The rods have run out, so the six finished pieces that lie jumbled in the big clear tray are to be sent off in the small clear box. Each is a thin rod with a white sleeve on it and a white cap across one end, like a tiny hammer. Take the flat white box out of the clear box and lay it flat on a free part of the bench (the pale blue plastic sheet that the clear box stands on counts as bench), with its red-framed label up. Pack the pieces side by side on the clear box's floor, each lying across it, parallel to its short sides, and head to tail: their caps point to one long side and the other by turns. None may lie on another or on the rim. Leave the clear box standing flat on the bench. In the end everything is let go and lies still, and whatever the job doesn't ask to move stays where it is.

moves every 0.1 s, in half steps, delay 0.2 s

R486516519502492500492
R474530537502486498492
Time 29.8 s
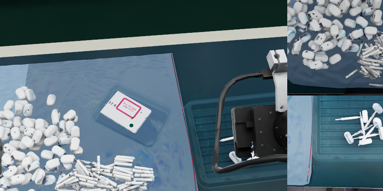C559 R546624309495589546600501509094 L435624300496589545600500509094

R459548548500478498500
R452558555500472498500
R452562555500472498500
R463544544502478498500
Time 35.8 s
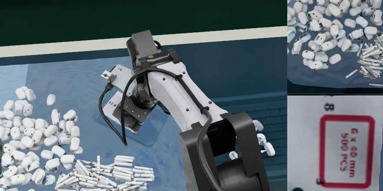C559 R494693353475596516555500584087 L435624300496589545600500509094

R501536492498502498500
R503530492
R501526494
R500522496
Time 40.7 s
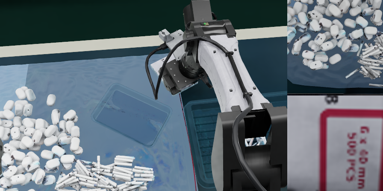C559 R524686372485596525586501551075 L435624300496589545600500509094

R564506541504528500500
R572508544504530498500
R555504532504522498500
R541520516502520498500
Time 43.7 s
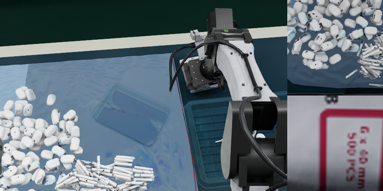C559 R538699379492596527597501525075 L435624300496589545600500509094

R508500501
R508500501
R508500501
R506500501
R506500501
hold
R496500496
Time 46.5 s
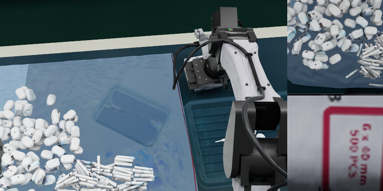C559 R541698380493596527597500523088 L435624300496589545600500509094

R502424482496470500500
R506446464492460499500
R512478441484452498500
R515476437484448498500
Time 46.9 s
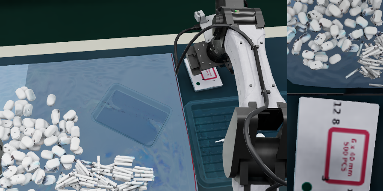C559 R540685382492595531595498532088 L435624300496589545600500509094

R524468442490446499500
R528460445496446500500
R528456445500446500500
R524452440500446500500
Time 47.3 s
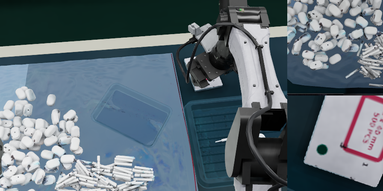C559 R541686374487597518583500556088 L435624300496589545600500509094

R520448440502446500500
R520446442502444500500
R521450438502444500500
R523454436502446498500
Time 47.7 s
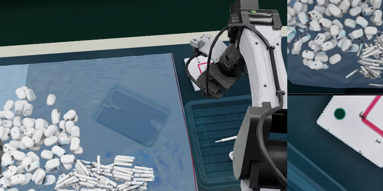C559 R544686367485598511565501576088 L435624300496589545600500509094

R523458432500446498500
R523456436502446498500
R523458436502446498500
R525460432500446498500
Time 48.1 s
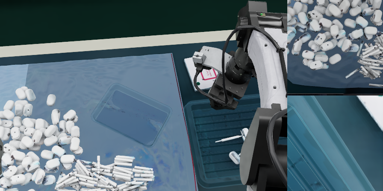C559 R546684360484598506542502591088 L435624300496589545600500509094

R525460430500446496500
R527462430500446496500
R524464444500462496500
R524464448501464494500
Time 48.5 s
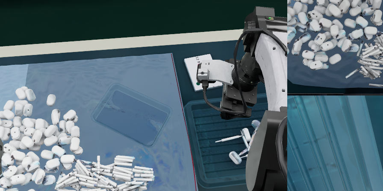C559 R548683353483599501516501599088 L435624300496589545600500509094

R524468448501468494500
R524470444499468494500
R523468454501478494500
R524468460500484496500
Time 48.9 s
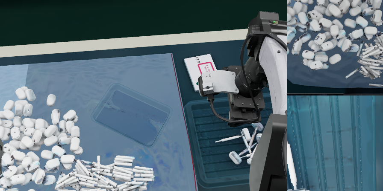C559 R550682348484599498496501600088 L435624300496589545600500509094

R522470460500488496500
R523470458500488496500
R523470456500488496500
R522468460503488494500
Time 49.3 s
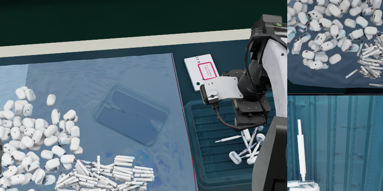C559 R551681345485599497486501599088 L435624300496589545600500509094

R520470464502492496500
R519472472
R516474478
R516476480
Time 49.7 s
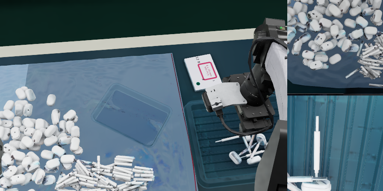C559 R552681342486599496479501598088 L435624300496589545600500509094

R516476480
R516476480
R514476485
R507484491
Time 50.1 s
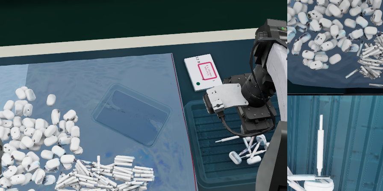C559 R552680341486599496478501598088 L435624300496589545600500509094

R501494492
R499504492
R499506494
R498504496
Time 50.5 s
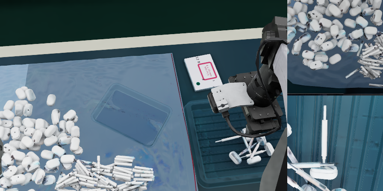C559 R554677340487599498479499598088 L435624300496589545600500509094

R498504496
R498504496
R498504496
R498502498
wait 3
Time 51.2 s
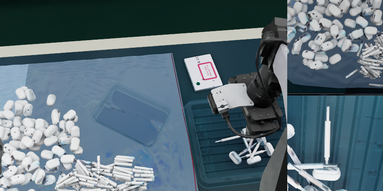C559 R554677339487599497479500598088 L435624300496589545600500509094

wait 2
R501516506502500498495
R501528512506502497495
R501540510506502497490
R502542516509502495490
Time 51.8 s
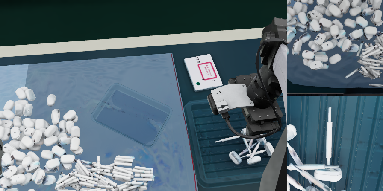C559 R554678339487599496479501598085 L435624300496589545600500509094

R504538523513502495490
R504536523513502495490
R502538522513504495490
R502536522513504495490
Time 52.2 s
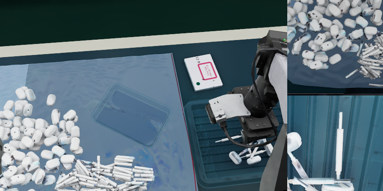C559 R554685336488599494480503598071 L435624300496589545600500509094

R499538524513504495490
R499536524513502495490
R497526524513502495490
R495524524510502497490
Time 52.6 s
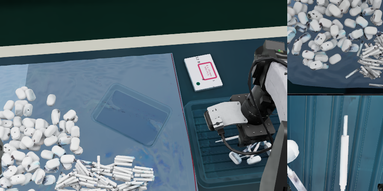C559 R554691336489599495480503598055 L435624300496589545600500509094

R496524522508502497490
R494524519508502497490
R492526517506502499490
R491528513504502498490
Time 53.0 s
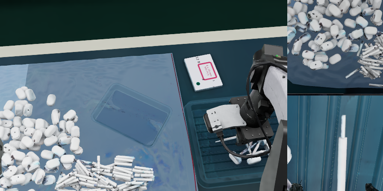C559 R555693336489599496481502598040 L435624300496589545600500509094

R491526513504502498490
R491530509502502498492
R493526509502502498495
R493522513
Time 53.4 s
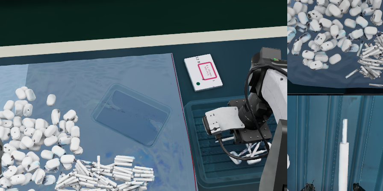C559 R554695336489599496481502598026 L435624300496589545600500509094

R495520514
R495520514
R495520514
R495520514
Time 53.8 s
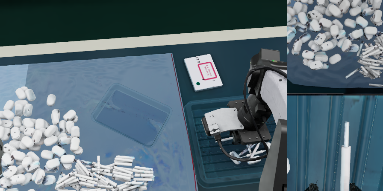C559 R554696335490599496481502598023 L435624300496589545600500509094

R495518510
R497512506
R500504504
hold
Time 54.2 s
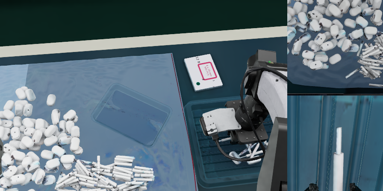C559 R553698336490599497481501598023 L435624300496589545600500509094

hold
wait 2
R500500500500498500495
R500500500500498500495
R500500500500498500490
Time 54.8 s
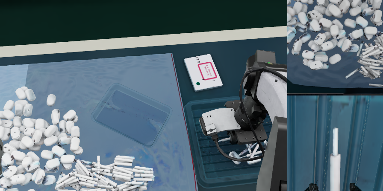C559 R553698337490600498482501598022 L435624300496589545600500509094

R500500500500498500491
R500498500500498500493
R500500500500498500495
R500498500500500500495
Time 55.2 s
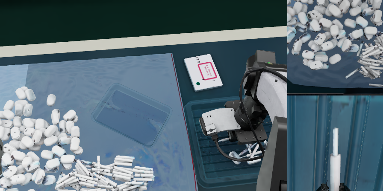C559 R553698337490600498482501598008 L435624300496589545600500509094

R500498500500500502495
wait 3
R498500498498500502505
R498498500
R498500500
R500498500
R498500498
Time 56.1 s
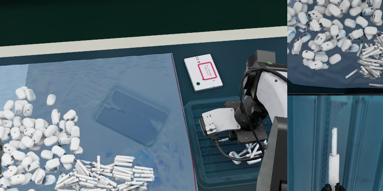C559 R553698337490600498482500598005 L435624300496589545600500509094

R498498498
hold
R499496508
R498494520
R497490528
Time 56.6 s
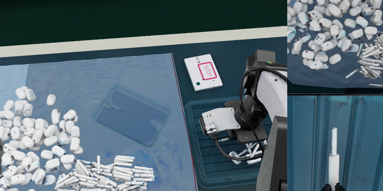C559 R553698337490599497482501598005 L435624300496589545600500509094

R494488534
R494474521
R493458513
R488430503502504500500
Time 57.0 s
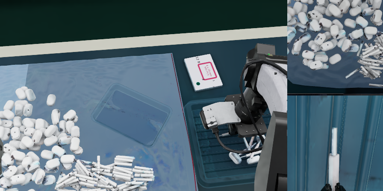C559 R554698341490599496482502598005 L435624300496589545600500509094

R484408500500508500500
R468412501500524500500
R455422503500540500500
R446440498500552500500
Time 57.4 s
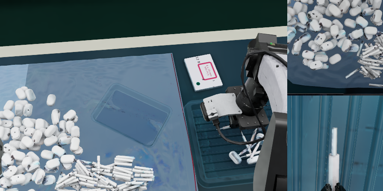C559 R553691343490599496483502598005 L435624300496589545600500509094

R441446502502558500500
R443448510504562500500
R442448514506564501500
R442448518508566501500
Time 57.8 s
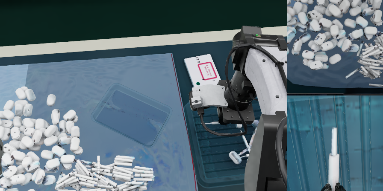C559 R545688343490599493503507600005 L435624300496589545600500509094

R440454520510566503500
R440456520510566503500
R439456522510568503500
R439456526512568503500
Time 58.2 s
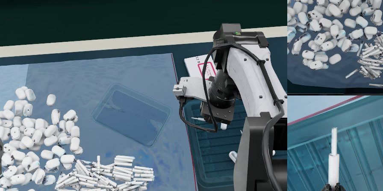C559 R537687343490599493530509595005 L435624300496589545600500509094

R437458530514568503500
R436460531514566505500
R436462535515566506500
R438462538517566506500
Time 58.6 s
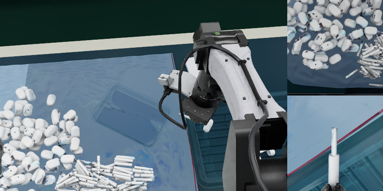C559 R528686343491599494556511582005 L435624300496589545600500509094

R437468540515568506500
R436470539517568506500
R435470543517568506500
R435478541515566506500
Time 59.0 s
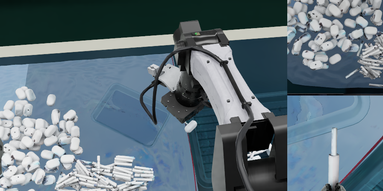C559 R520685344490599496577510563005 L435624300496589545600500509094

R437478544515566506500
R439486542515566506500
R441492540514568505500
R441492540514568503500
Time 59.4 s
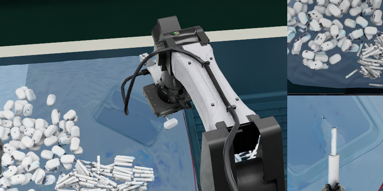C559 R510683346489599501592509539005 L435624300496589545600500509094

R441488544514568503500
R441488544516566504500
R443488542516566502500
R445488541516568502500
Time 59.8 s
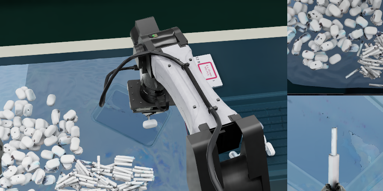C559 R501683347489599503599511511005 L435624300496589545600500509094

R445488542516568502500
R464488538516552500500
R468488537516548500500
R472488533514546499500
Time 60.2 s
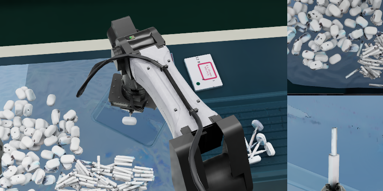C559 R492683349490599507598511484005 L435624300496589545600500509094

R470488535514544499500
R477490528512532499500
R484490520510528497500
R488490517508524497500
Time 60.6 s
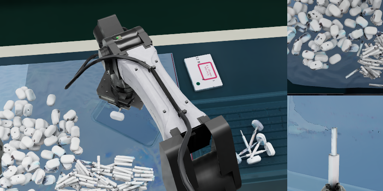C559 R486683352491599511593512466005 L435624300496589545600500509094

R486488519510522497500
R484490518510520497500
R482490516508520497500
R484490518508518497500
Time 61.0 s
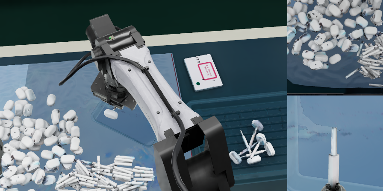C559 R484683352492599512590513458005 L435624300496589545600500509094

R492492515509514495500
R499492512509512495500
R503490512509510495500
R501490514510508497500
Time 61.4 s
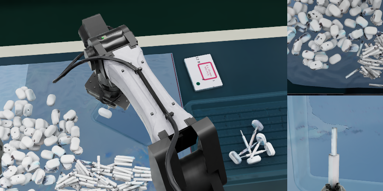C559 R481683353493599512587512453005 L435624300496589545600500509094

R501490514510506497500
R501490514510504497500
R499490514508504497500
R497490512508502499500
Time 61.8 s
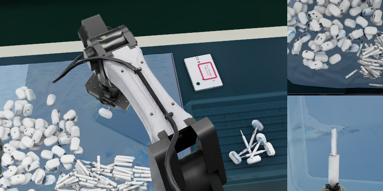C559 R482683353494599513587511451005 L435624300496589545600500509094

R497490512508502501500
R497492510506500503500
R497494508
R500494504
